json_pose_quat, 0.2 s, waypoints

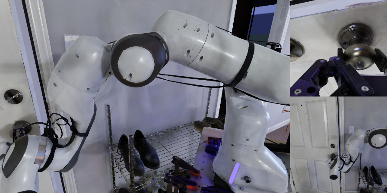R 796 208 105, 87 -48 8, 16 12 -98, 54. Camera 86 527 471, 39 -86 -34, -91 -41 0
{"arm": {"position": [0.796, 0.208, 0.105], "rotation": [0.433, -0.290, 0.612, -0.595], "gripper": 0.054}}

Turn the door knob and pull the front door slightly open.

{"arm": {"position": [0.796, 0.209, 0.106], "rotation": [0.431, -0.289, 0.611, -0.597], "gripper": 0.014}}
